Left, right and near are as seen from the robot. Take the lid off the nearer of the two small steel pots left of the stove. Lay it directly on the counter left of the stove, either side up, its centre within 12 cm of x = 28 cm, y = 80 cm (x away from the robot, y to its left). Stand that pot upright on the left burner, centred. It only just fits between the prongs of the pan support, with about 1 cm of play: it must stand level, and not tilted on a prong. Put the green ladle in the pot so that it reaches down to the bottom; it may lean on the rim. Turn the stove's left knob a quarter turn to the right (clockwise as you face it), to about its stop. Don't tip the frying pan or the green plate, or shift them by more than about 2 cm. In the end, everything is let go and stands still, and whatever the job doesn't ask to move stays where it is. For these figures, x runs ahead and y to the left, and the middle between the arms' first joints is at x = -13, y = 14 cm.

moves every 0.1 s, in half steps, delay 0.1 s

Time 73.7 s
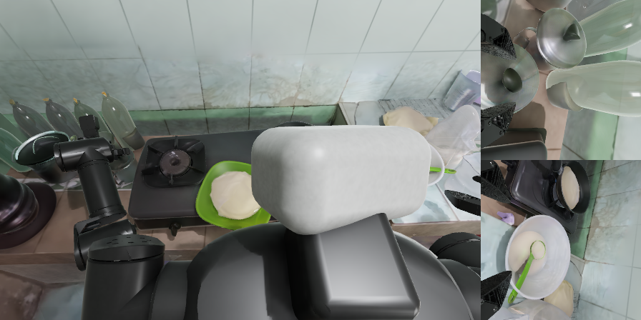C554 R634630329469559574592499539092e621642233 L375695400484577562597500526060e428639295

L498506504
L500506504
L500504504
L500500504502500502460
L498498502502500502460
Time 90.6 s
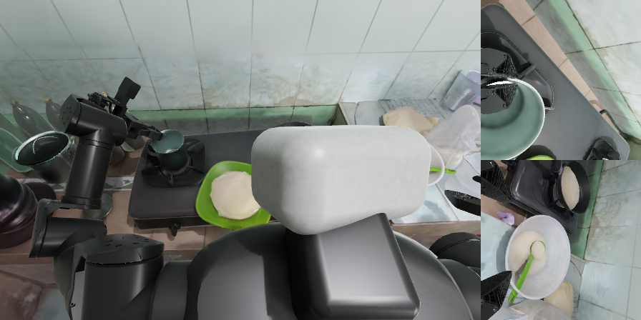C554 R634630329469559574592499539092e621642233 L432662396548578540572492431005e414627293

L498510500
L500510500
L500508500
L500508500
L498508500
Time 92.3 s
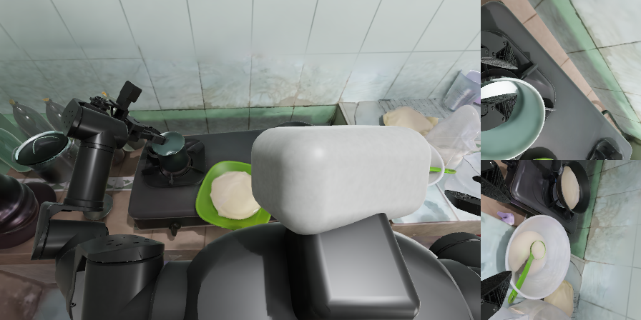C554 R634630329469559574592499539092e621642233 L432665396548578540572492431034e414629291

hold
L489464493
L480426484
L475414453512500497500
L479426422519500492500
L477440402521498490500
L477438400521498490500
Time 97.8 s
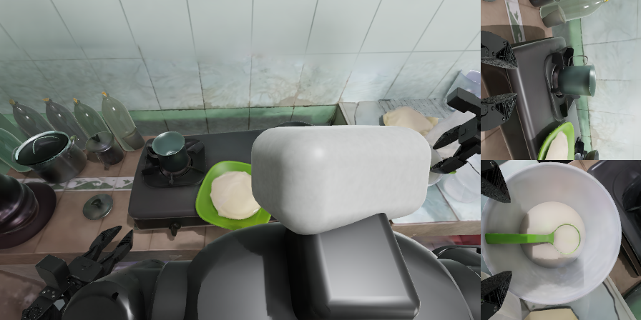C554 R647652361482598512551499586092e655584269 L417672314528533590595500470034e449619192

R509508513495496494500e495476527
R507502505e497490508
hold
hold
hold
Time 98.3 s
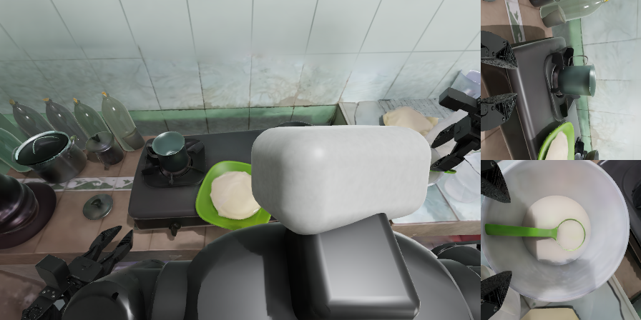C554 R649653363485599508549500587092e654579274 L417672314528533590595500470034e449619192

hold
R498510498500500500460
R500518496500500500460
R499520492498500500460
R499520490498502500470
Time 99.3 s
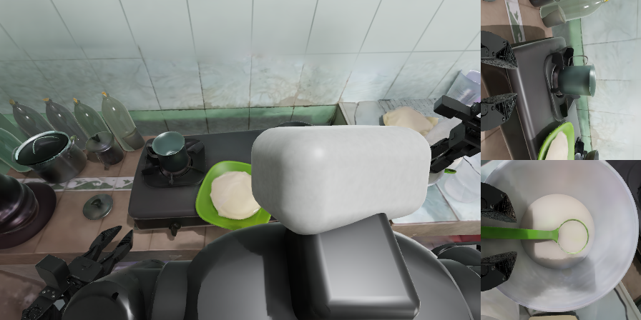C554 R648659361486599509550499587042e654581273 L417672314528533590595500470034e449619192

R499512494
R499512494
R500510496
R500510496
R500508496
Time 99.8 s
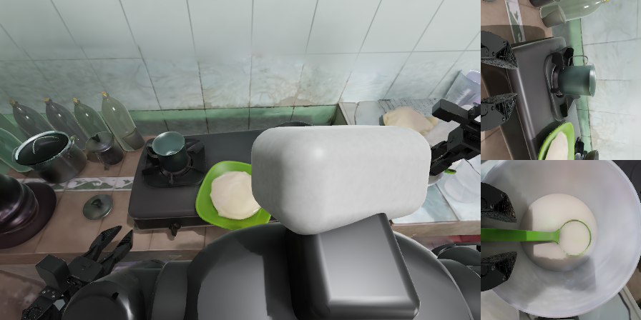C554 R648661361486599509550499587042e654582272 L417672314528533590595500470034e449619192

R500508496
R500508496
R500508496
R500506496
R500506496
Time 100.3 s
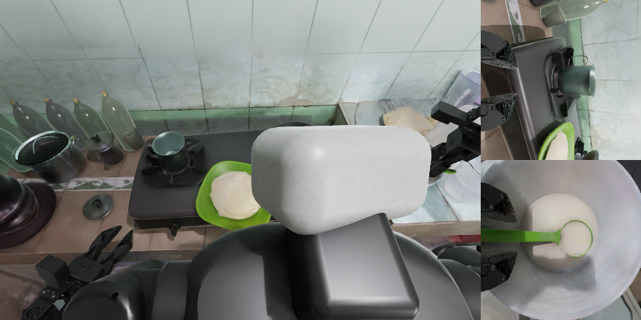C554 R648662360486599509550499587042e654582272 L417672314528533590595500470034e449619192

R500508496500502500500
R500508496
R500508496
R500506496
R500506496
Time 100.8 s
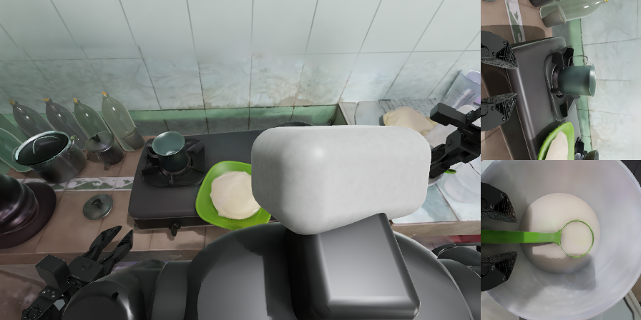C554 R648664360486599509550499586042e654583272 L417672314528533590595500470034e449619192

R500506496
R500506496498500502460
R500504498498500502460
R502502498500502500468
R500500500500500500486
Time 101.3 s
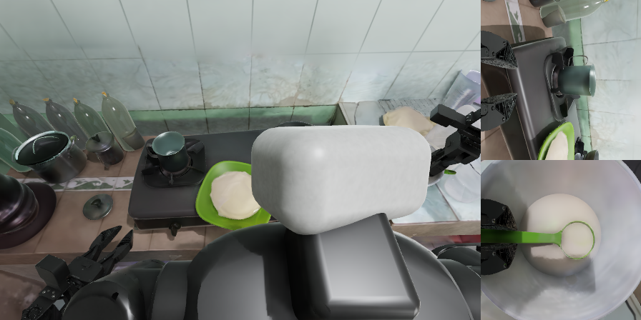C554 R648665359485599508551500586015e654583271 L417672314528533590595500470034e449619192

R500500500500500500486
R502500500500500500486
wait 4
R494456499500494498490
R486412498500486498490
R462394506504480500490
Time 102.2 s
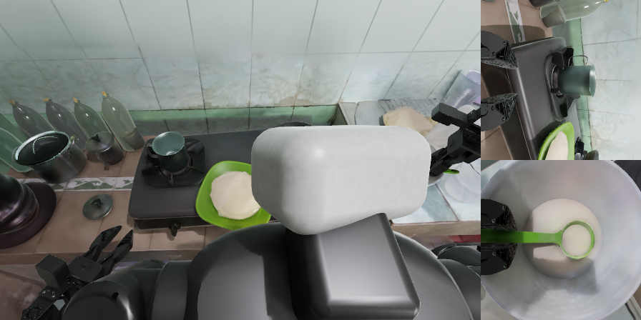C554 R648660358486599506548501588015e654583271 L417672314528533590595500470034e449619192

R448402504504478500490
R427418498502476500490
R415430495502476498490
R409436494502474498490
R407438492502474498490
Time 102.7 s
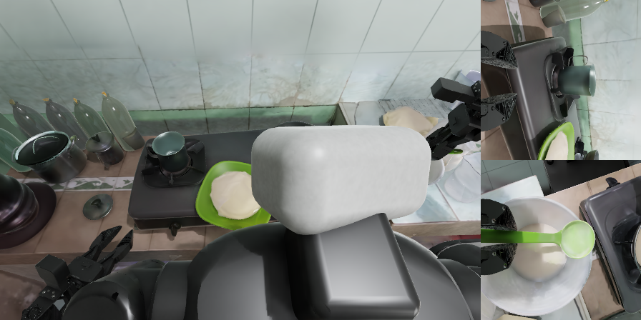C554 R631639357486599504529500596015e654579272 L417672314528533590595500470034e449619192

R409438492502476498490
R406438490500474498490
R408438490500474498490
R409438492502474498490
R447462496502486498490
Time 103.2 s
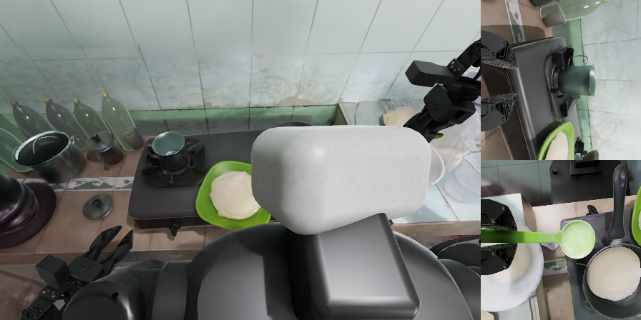C554 R608624354486599500507501600015e651568278 L417672314528533590595500470034e449619192

R484486502
hold
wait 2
R501498506502500500490e500500500
R504498518508498495490e498498504
R508496539513494489490e495494511
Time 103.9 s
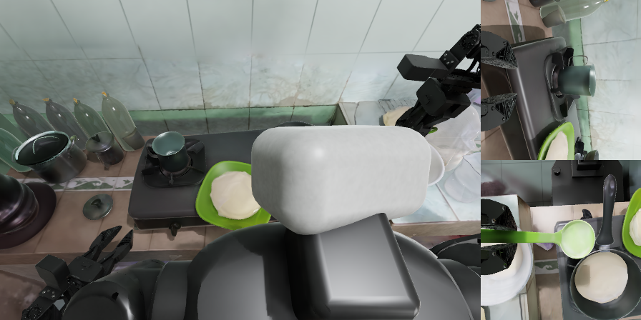C554 R603620355488599502503499600015e649564281 L417672314528533590595500470034e449619192

R510492557518490484490e490488519
R512488575526488481490e488486521
R510482589532484476490e485486528
R501474602533478472490e480486536
R489468614537474470490e477488543
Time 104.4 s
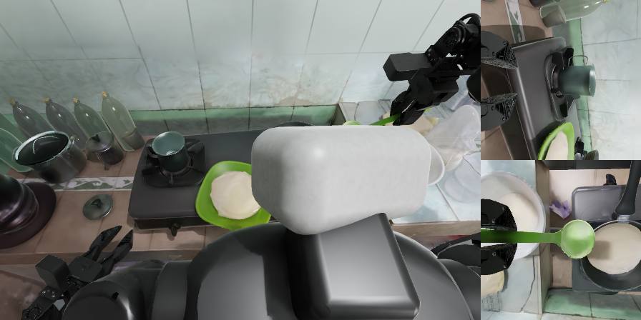C554 R606616376506596527487474596015e646561287 L417672314528533590595500470034e449619192

R472462624541470469490e473490547
R452456626543462469490e470492552
R427452625543458469490e466496556
R401450620543454469490e460502561
R371454611543448469490e455508565
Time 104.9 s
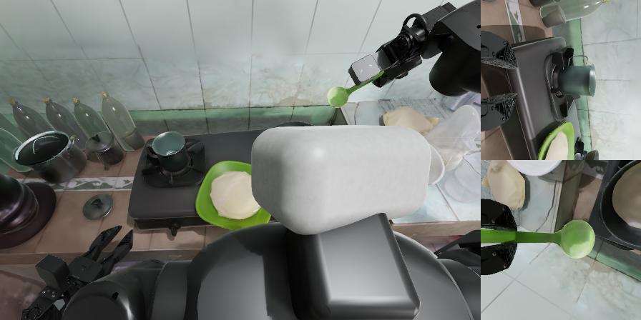C554 R594605406515576563451451572015e639560299 L417672314528533590595500470034e449619192

R346460596543444471490e453516564
R323468576541442473490e449524564
R305478552538440476490e445532564
R292490529536438478490e442538561
R285500506534436480490e440544557
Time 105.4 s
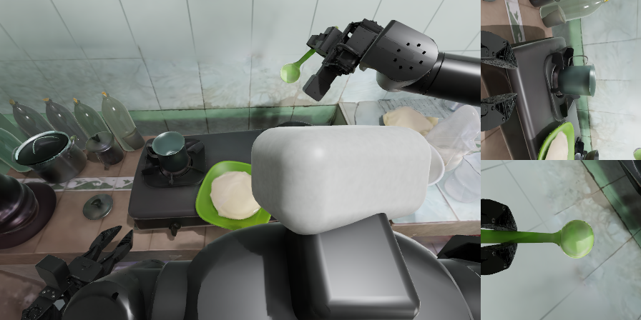C554 R550595426489544589414451513015e626565315 L417672314528533590595500470034e449619192

R287512481530438481490e439550553
R293520463528440485490e439556547
R303528445527442487490e438560541
R319538432525446487490e439562533
R335540424521448488490e439564527
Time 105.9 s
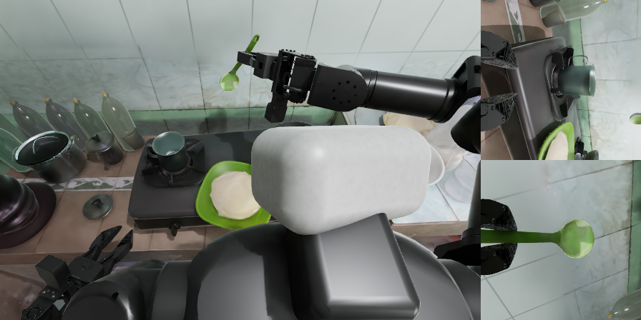C554 R497598418445524580417471452015e610578327 L417672314528533590595500470034e449619192

R350542420519452490490e440564521
R371540422517458492490e443562514
R385544422513464492490e445560510
R401542428511468493490e448556506
R416538435509472495490e454552501
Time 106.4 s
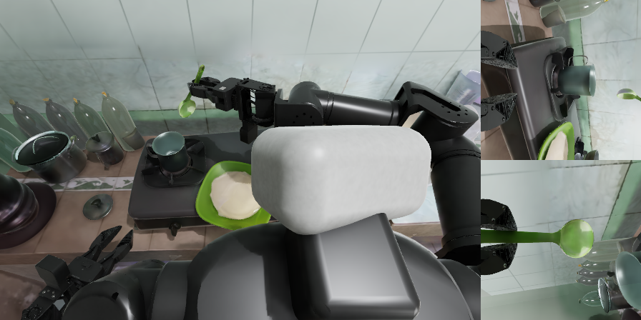C554 R462609397419519556441490420015e596593332 L417672314528533590595500470034e449619192

R432534445508476495490e460546498
R444530452508480495490e463540496
R456524463506486497490e469534495
R467520472504490498490e475526495
R475514479502492498490e481518496
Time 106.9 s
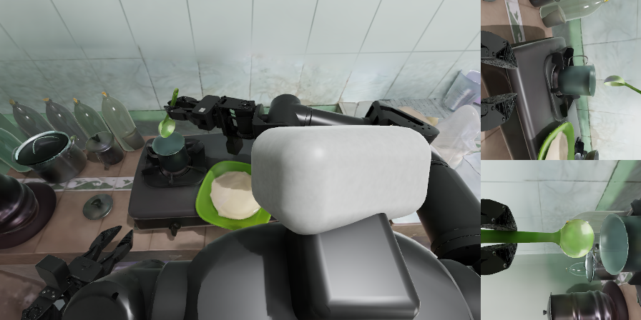C554 R446618385411520542457499410015e586603332 L417672314528533590595500470034e449619192

R487506489e490510497
R496502496e496504498
hold
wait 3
R502510502
R504522504
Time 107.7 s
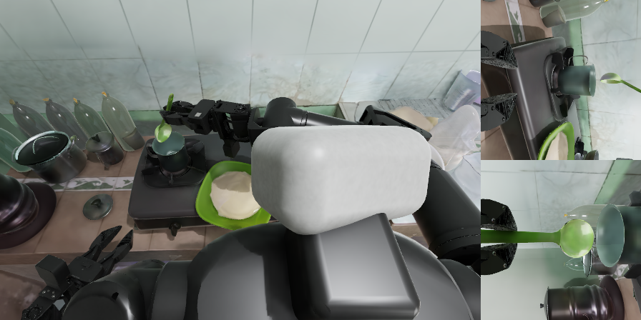C554 R444619382410520539460499408015e584606331 L417672314528533590595500470034e449619192

R507532505
R509534505
R507526505
R502524502
R502528502
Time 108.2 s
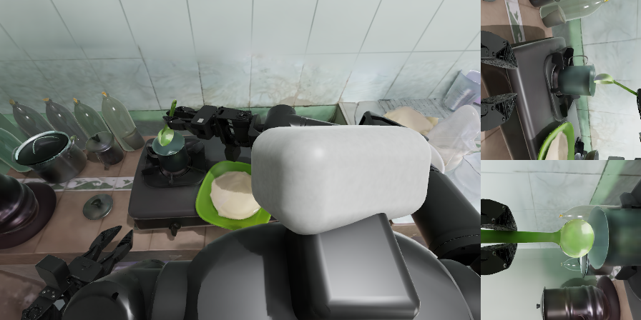C554 R445625383410520539460499408015e585609330 L417672314528533590595500470034e449619192

R502534500
R502534500
R500534500e500504498
R500532500e498502500
R500534500
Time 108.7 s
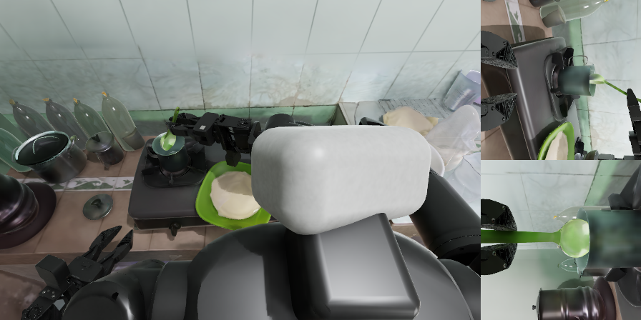C554 R445633383410520540460499409015e585611329 L417672314528533590595500470034e449619192

R500530498
R500532498
R500532498
R500528498
R500526498
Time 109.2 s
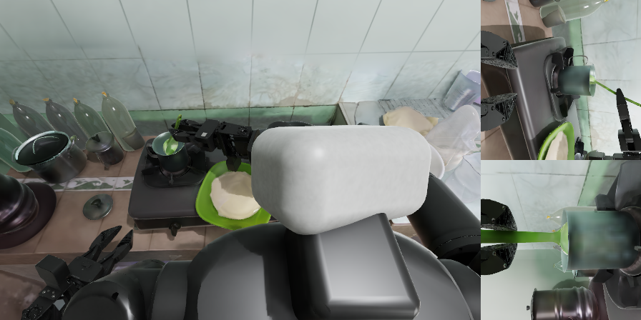C554 R445640384410520540460499409015e584614328 L417672314528533590595500470034e449619192

R498522498
R500520498
R500518498
R500518498
R498516498
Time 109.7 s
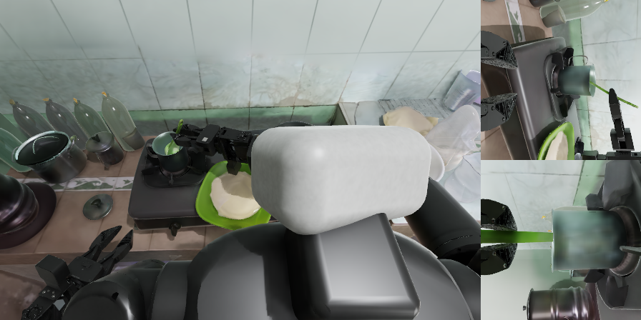C554 R445644384410520540459499409015e583616327 L417672314528533590595500470034e449619192

R498514498
R500512498
R500512500
R500512498
R500510498
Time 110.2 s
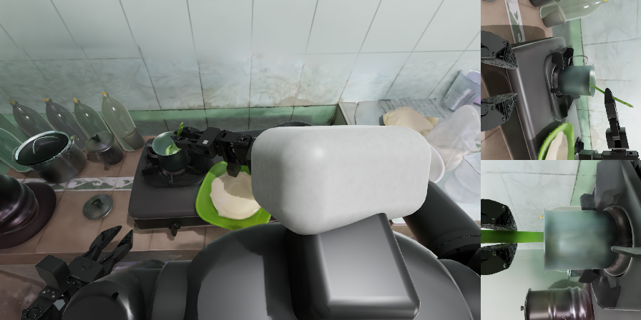C554 R445647384410520540460499409015e583617326 L417672314528533590595500470034e449619192

R500510498
R498508500
R498508498
R500506498
R500506498
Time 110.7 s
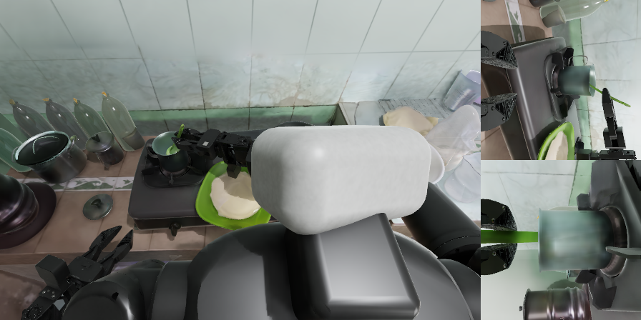C554 R445649384410520540460499409015e582618326 L417672314528533590595500470034e449619192

R500506500
R500508498
R500508498
R498506498
R498506498
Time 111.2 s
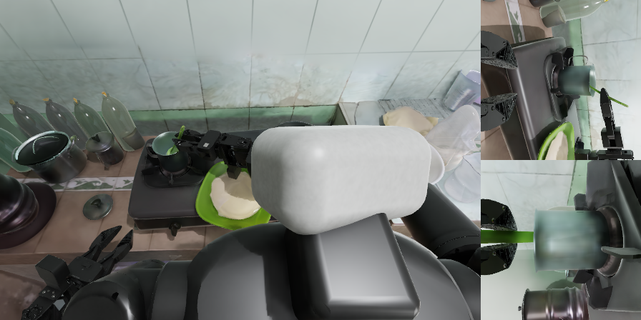C554 R445651384410520540459499409015e582619326 L417672314528533590595500470034e449619192

R500506498
R500508498
R500506500
R500504498
hold
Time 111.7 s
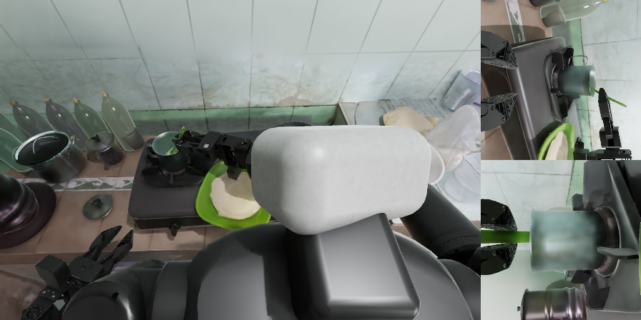C554 R445652384410520540459499409015e582619325 L417672314528533590595500470034e449619192

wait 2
R498500498502498500540
R500500498502498500540
R500502500500500500540
R500500502500500500532
R500500502500500500518
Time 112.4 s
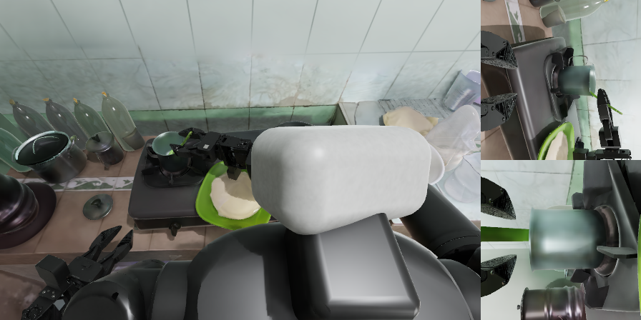C554 R445652383410520539460500408055e582619325 L417672314528533590595500470034e449619192

R500500500500500500510
hold
hold
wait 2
R529474487
R559450473
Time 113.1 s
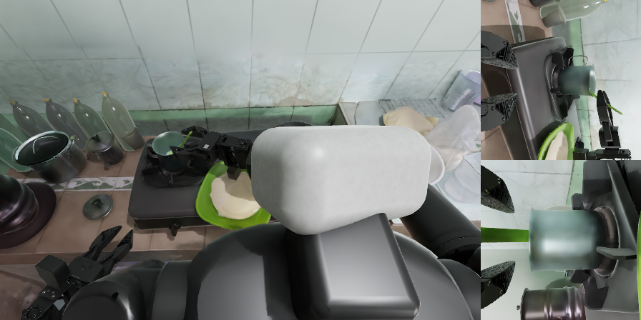C554 R446651382410520539460499408069e584619325 L417672314528533590595500470034e449619192

R576434473
R574432474
R573432470
R573434470
R573434472
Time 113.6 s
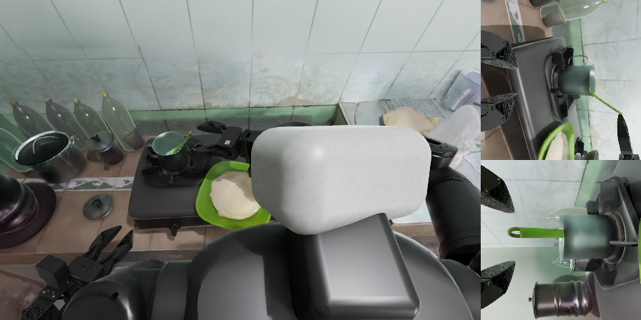C554 R463637374410520538461499408069e604612325 L417672314528533590595500470034e449619192

R573434472
R545458485
R516484498
hold
hold
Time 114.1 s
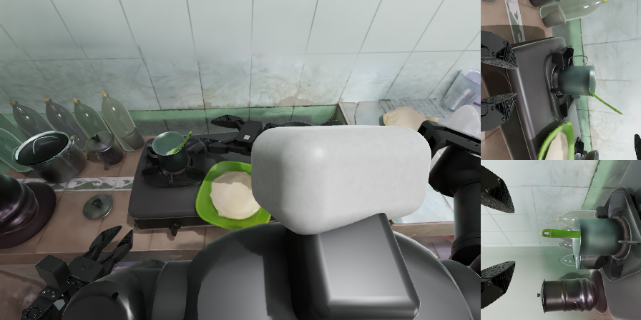C554 R474627370410520539461500408069e616606321 L417672314528533590595500470034e449620193

hold
L498508502502498500500e500504502
L497526506504492502500e503510506
L501554512506484501500e505518509
L514574515510480501500e508526513
L531588511512478499500e510530515
L553590504512478497500e512532517
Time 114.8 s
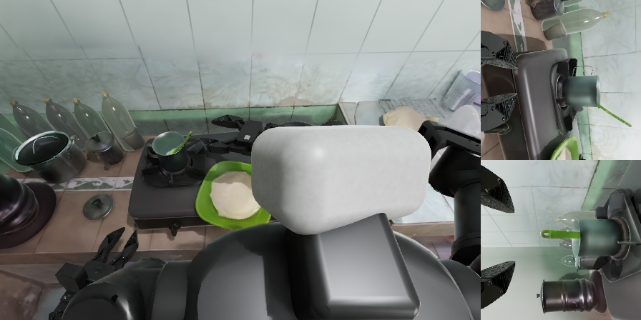C554 R475627370410520539460500408069e616606321 L417683316515527595598505483034e450623194

L576586498512480497500e512532517
L594572492511484495500e512530517
L603556485511488491500e512526517
L597538481511490491500e512522515
L581526483507494491500e509518511
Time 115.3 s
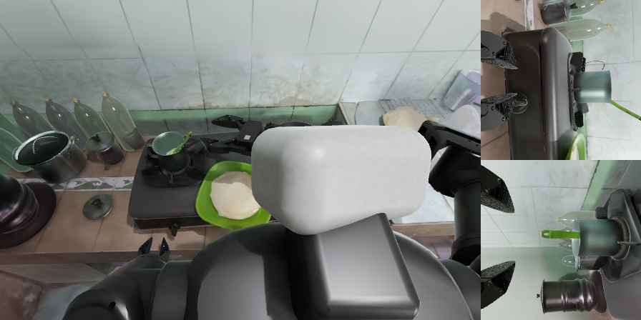C554 R475627370410520539460500408069e616606321 L435698315498515599600503501034e453630198

L553516488503498494500e505510508
L524506495e500506504
L506502501
hold
hold
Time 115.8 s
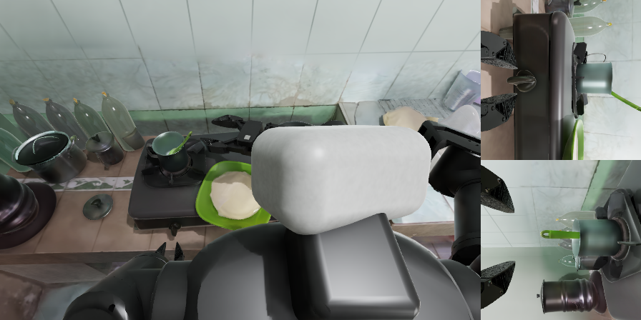C554 R475627370410520539460500408069e616606321 L443701313497512599600500503034e453632200

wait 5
L501504508504500500500
L500506516506500499500
L500506520506498499500e473520525
L498506516506498499500e462518524
L504508516504502500500
L502508514504500500500
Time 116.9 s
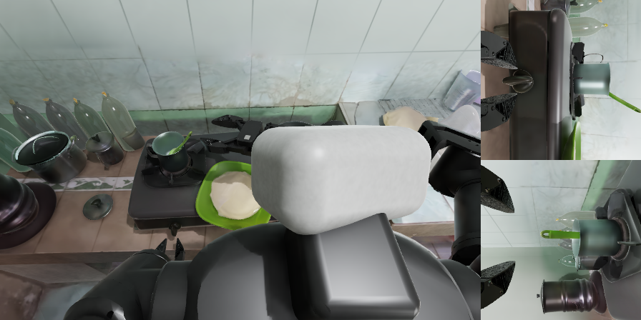C554 R475627370410520539460500408069e616606321 L443702316496508600600500504034e449636204

L499502512
L499504512504498500500e472512521
L501504510e466512524
L507506509504502500500
L503504508
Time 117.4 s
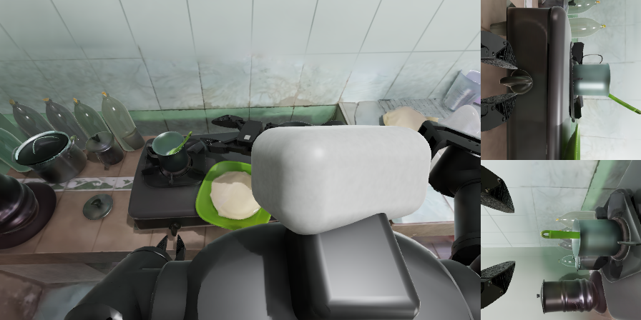C554 R475627370410520539460500408069e616606321 L443703319495504600600500505034e445639209

L499504508
L499502508502498500500e484506516
L499504506e482508518
L505502508504502500500
L503502508
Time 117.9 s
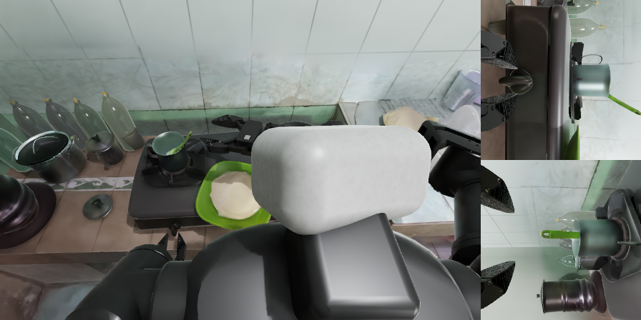C554 R475627370410520539460500408069e616606321 L443704321494502600600500506034e444641212

L499504508
L499502508502498500500
L499502506
L501502508504500500500e490510517
L498502504e484506518
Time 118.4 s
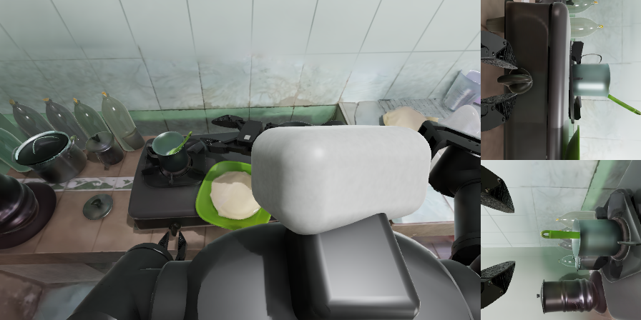C554 R475627370410520539460500408069e616606321 L443705323494500600600499506034e444643214

L500502504500500500465
L500500500500500500465
L502500500500500500475
L504500500500502500486
L504500500500502500486
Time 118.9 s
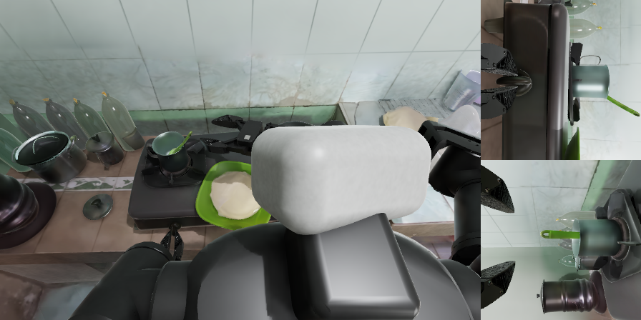C554 R475627370410520539460500408069e616606321 L442705324493499600600499507014e443644216

L504500500500500500486
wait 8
L504500500500502516490
L504500500498502532490
L502500500497500543490
L502500500497500549490
L500500500496500555490e498486482
L500500500494500559490e492482481
